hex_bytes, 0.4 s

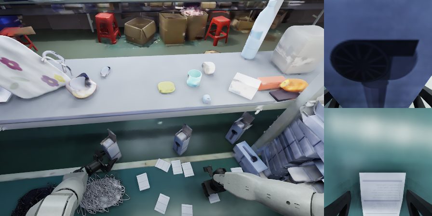R 292 969 241, 0 100 0, 97 0 24, 71. L -294 944 429, 62 30 73, 76 0 -65, 84. Base. Camera 990, 1 75 66, 100 -2 0

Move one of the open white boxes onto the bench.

81987B84E7EA80983236E7DE80F8147FA7E18032CB800800800
